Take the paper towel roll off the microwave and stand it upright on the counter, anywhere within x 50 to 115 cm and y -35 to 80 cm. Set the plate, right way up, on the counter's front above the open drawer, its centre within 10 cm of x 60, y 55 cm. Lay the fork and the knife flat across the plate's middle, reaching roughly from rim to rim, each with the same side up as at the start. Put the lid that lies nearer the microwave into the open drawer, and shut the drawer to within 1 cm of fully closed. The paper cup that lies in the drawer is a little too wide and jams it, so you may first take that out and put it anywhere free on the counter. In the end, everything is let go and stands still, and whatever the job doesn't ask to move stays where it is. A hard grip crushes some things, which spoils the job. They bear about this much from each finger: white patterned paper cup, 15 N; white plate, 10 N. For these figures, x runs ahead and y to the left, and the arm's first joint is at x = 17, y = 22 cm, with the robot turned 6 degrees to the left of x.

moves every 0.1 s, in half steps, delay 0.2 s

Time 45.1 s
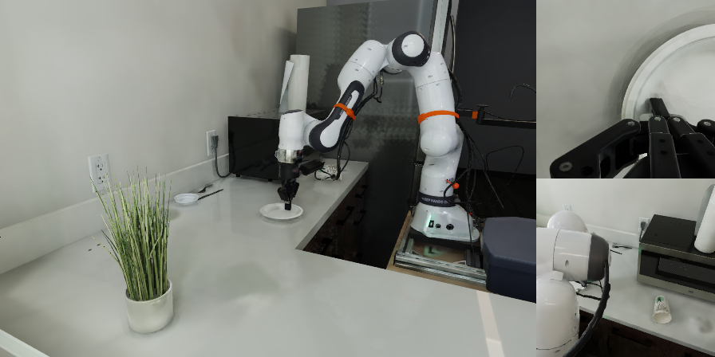C516 R519610535498600498450497414000e613475551

R522486510
R516486503
R514488504
R513488506
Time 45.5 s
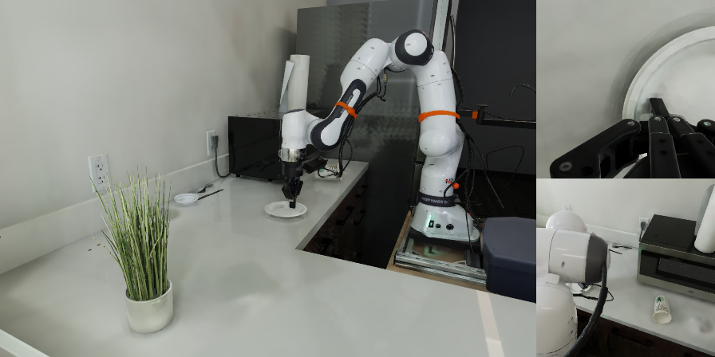C516 R523610538501600499450499414000e616473550

R511488505
R506492505
R504494502
hold
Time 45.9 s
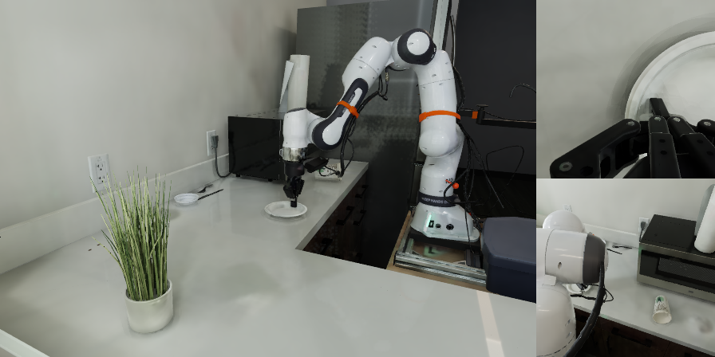C516 R524609539500600500450500414000e617472549

hold
hold
R498504499
R498504499
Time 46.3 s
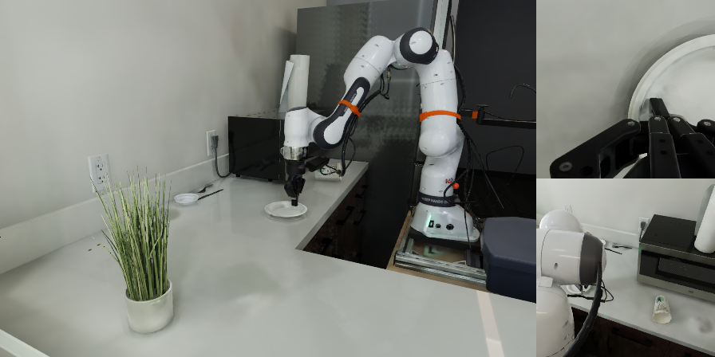C516 R525609539500600501450501414000e618472548

R498504499
R496502498
R496502498
R496502498
R496502498
R496502498
R496502498
R496502498
R496502498
R496502498
R496500500
R496500500
R496500500
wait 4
R493472492
R485446484
R472426485501500503500
R465412491505498504500
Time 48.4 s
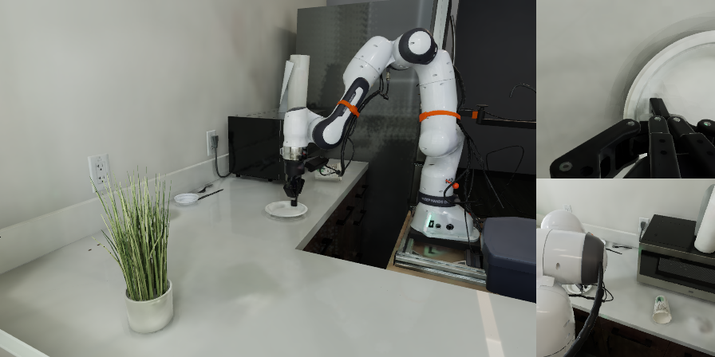C516 R523608538500600500449500414000e618472549

R437430517509498509500
R413454542513498515500
R385478564516498518500
R363498578517500521500
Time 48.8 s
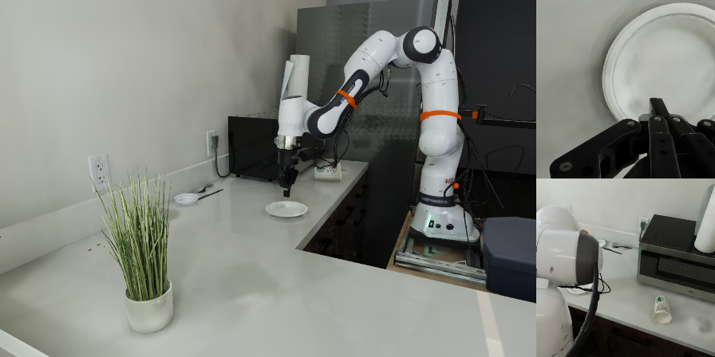C516 R515598538495600501449498414000e619471547

R345512579516500523500
R333518578517500525500
R329518576516500527500
R326516572518500528500
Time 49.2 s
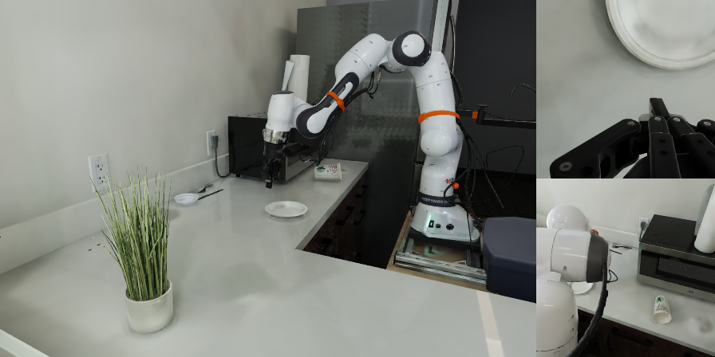C516 R497594550485598509449500414000e613475552

R325512574517500530500
R324508573517500530500
R323508575519500531500
R323508575520500529500
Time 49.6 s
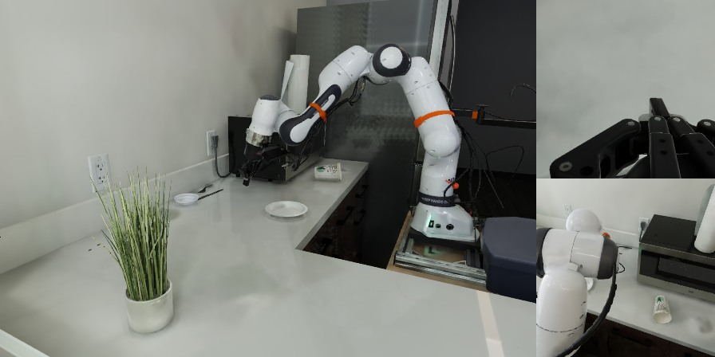C516 R475595562472594517448500415000e600485557

R334508569518500528500
R345508561517500525500
R370508548516500523500
R390506538513498519500
